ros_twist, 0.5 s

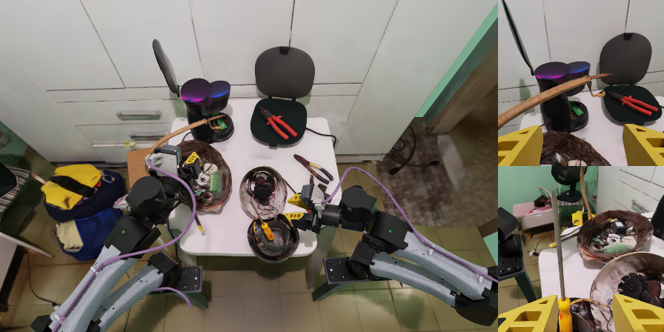R 121 -76 251, 35 90 -27, 93 -37 -1, 34. L 246 204 359, 97 -25 -7, -25 -97 0, 51. Camera -178 38 957, 53 -1 -85, -5 -100 -2

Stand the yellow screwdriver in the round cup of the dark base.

finished: true
